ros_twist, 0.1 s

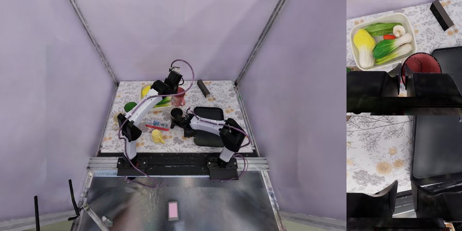R 179 -103 64, 26 -21 -94, -7 -98 20, 34. L 410 25 295, 78 -11 -62, -17 -98 -4, 8. Camera -181 11 972, 51 1 -86, 1 -100 -1

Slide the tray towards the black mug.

right_twist: {linear: {x: 0.000, y: -0.001, z: -0.011}, angular: {x: 0.00, y: 0.00, z: 0.00}}
right_gripper: {position: 0.034}
left_twist: {linear: {x: 0.000, y: 0.000, z: 0.000}, angular: {x: 0.00, y: 0.00, z: 0.00}}
left_gripper: {position: 0.001}
